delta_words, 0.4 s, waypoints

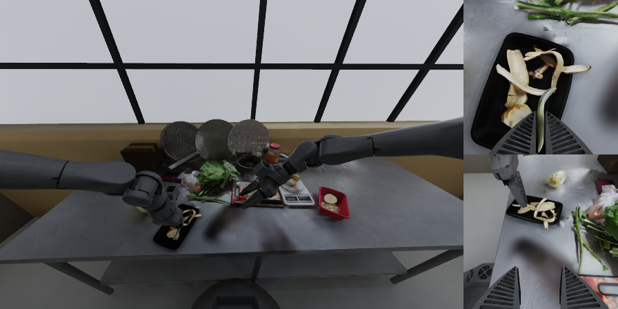R 53 495 386, -67 74 -1, -1 0 100, 60. L -244 605 327, 1 98 21, 100 0 -3, 10. Base. Camera 673, 0 54 84, 100 0 0

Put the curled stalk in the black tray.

R right 0 tipaway 0 open 1 L down 14 near 1 tipaway 0 close 5 B500500500
